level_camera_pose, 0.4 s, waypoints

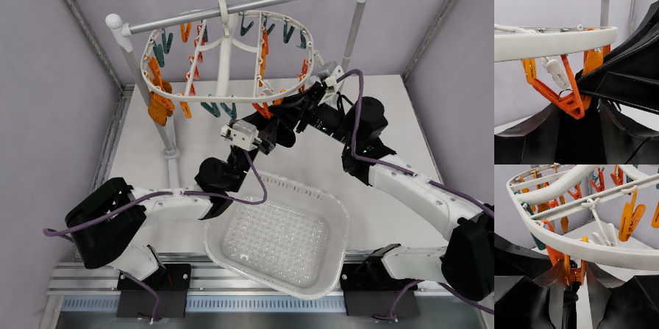R 48 511 449, -84 -18 52, 50 15 85, 18. L 25 536 437, 46 -42 78, 86 -1 -51, 40. Camera 856, -4 87 49, 100 4 0
R512628362416482552550515585018 L506634359546458578586499449040

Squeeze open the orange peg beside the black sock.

R512628362416483552550516585000 L507638360548462579585501448021
